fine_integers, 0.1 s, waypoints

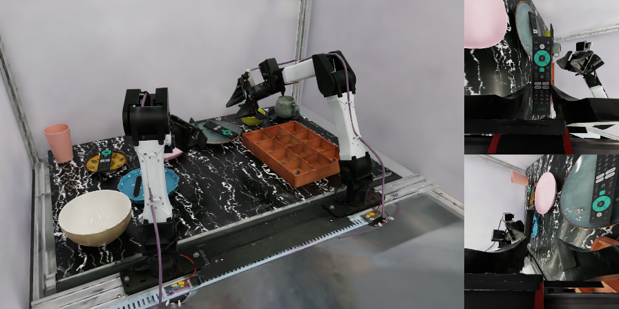R 482 -124 170, 40 82 -40, 19 -50 -84, 65. L 410 58 138, 68 -68 -28, -2 -40 92, 44. Camera -633 421 705, 78 -37 -51, -44 -90 0
48164,-12382,17019,-20245,476,-5538,6459,40967,5759,13846,18654,4651,7443,4361

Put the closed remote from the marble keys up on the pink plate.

51357,-17260,15019,-22401,503,-6405,6530,43406,7356,13846,20852,3042,7992,2910
